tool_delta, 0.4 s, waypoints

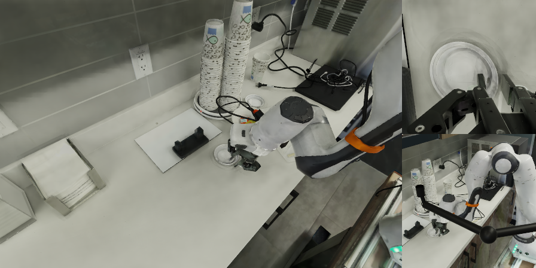R 138 602 409, -23 94 25, 64 33 -69, 26. Camera 620, 2 75 67, 100 -3 0

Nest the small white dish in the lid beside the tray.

R501501499500500500474
